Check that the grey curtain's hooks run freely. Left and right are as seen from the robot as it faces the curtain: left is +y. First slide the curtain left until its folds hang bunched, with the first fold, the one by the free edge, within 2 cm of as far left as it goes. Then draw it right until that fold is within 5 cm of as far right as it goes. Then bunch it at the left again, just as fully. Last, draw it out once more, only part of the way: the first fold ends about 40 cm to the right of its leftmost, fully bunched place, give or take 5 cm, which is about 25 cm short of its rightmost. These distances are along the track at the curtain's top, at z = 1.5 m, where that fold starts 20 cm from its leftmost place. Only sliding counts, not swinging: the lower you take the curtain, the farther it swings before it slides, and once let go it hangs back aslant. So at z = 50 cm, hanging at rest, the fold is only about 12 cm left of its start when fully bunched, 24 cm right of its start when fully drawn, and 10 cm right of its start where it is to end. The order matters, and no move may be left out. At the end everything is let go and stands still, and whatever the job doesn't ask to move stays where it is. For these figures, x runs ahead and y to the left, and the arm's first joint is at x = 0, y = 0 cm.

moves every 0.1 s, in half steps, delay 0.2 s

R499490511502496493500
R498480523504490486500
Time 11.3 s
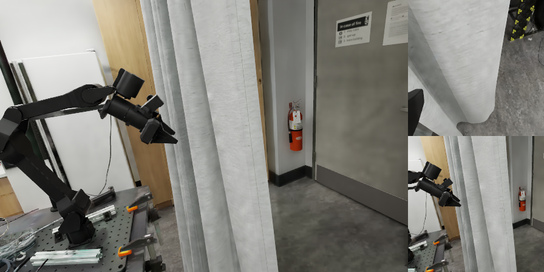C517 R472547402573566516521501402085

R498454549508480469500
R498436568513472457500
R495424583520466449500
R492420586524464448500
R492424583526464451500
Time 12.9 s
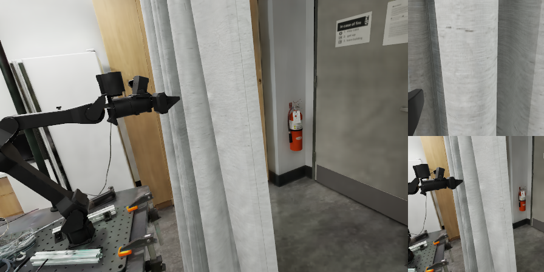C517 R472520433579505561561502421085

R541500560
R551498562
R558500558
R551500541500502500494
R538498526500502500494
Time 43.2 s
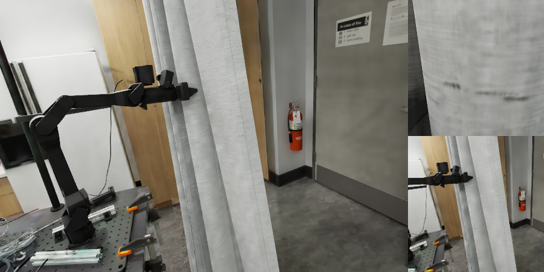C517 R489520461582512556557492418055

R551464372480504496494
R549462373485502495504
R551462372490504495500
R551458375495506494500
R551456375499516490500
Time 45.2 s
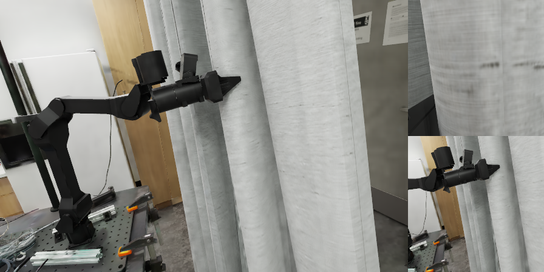C517 R520511385596494529528494404054

R457538592511480507500
R454542606511476507500
R451542608512478505500
R452542610512480505500
R454538603512490505500
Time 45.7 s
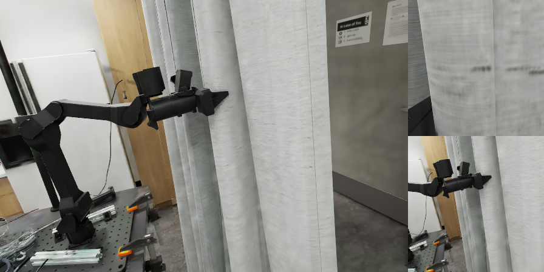C517 R511519404592496538538502408054

R457536595510500505500
R469528569507502505500
R481520545
R493510516
R498506507
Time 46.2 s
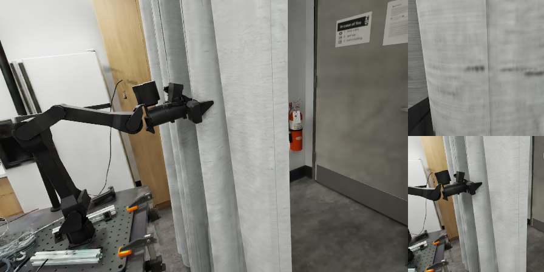C517 R501527427590495542543511410055

R501504502
hold
hold
hold
hold
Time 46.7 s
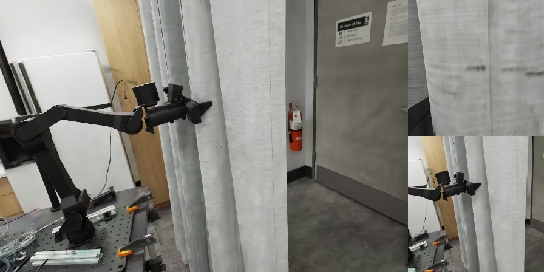C517 R501527428590495542543511410055

hold
hold
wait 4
R500502500501502502530
R500502500501500502530
R500500500500500500522
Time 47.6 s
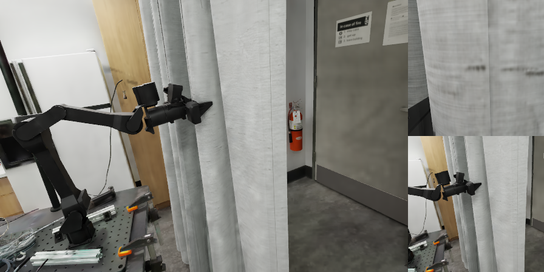C517 R501527428591495542542511410059

R500496497
R499494498
hold
hold
hold
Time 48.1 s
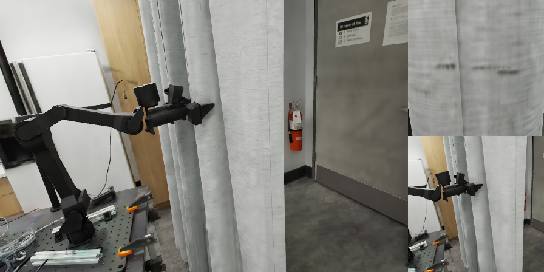C517 R501528428590496543543511410083

R484500493
R470500486
R444502472
R425500462
R415502457
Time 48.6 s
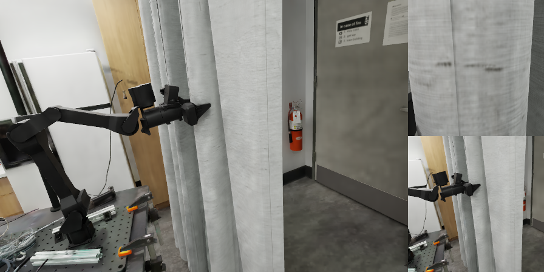C517 R496528426590495542543511410083

R413502456
R434502467
R454502477
R478502490
R492502497
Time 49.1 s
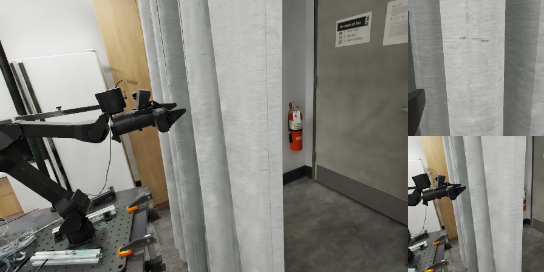C517 R478527417591495542542511410083

hold
hold
hold
hold
hold
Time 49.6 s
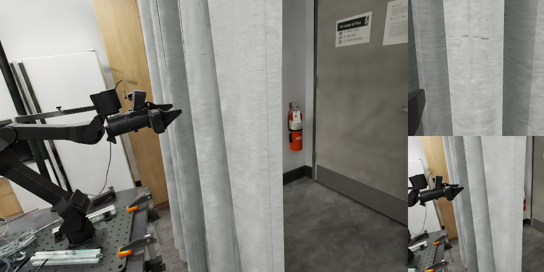C517 R476527416590495542543511410083

hold
hold
hold
hold
hold
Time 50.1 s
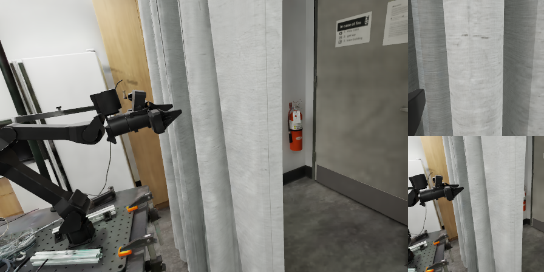C517 R476527416591495542543511410083

hold
hold
hold
hold
hold
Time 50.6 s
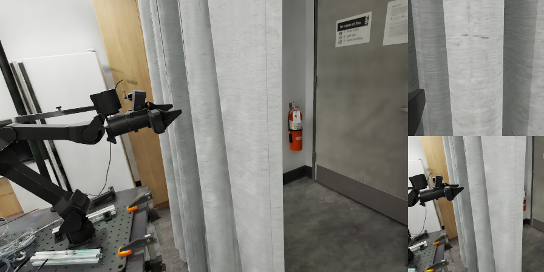C517 R476527416591495542543511410083

done
